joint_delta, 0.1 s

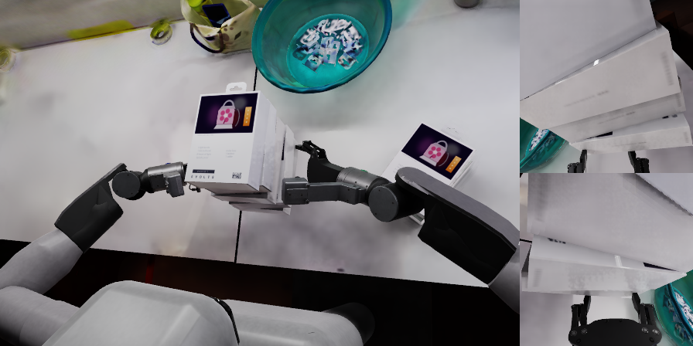R joints 28 50 -58 -119 13 18 20, 372 40 127, 39 80 -46, 87 -15 46, 65. L joints -51 81 84 -103 -30 -28 -30, 378 177 128, 32 -84 -44, -88 -9 -46, 66. Camera 152 -202 896, 23 39 -89, 10 -92 -38

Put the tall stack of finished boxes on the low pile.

R500500504494504493500499 L498495498493497499499499
